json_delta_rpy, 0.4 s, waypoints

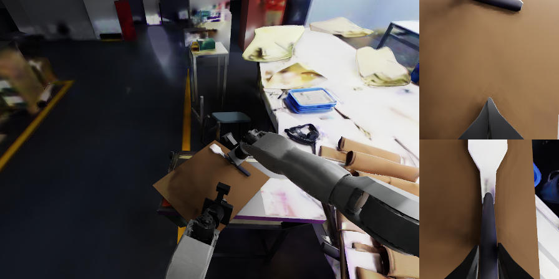R 765 -43 24, 32 27 -91, 67 -75 1, 19. L 566 9 14, 75 -34 -57, -42 -91 0, 0. Base. Camera 157 61 742, 72 0 -69, 0 -100 0

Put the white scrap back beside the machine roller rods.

{"right": {"position": {"x": -17.8, "y": 25.1, "z": 1.0}, "rotation": {"roll": -0.5, "pitch": -0.3, "yaw": -0.8}, "grip": 0.22}, "left": {"position": {"x": -3.9, "y": 2.2, "z": -12.7}, "rotation": {"roll": 0.5, "pitch": 1.4, "yaw": -0.3}}}
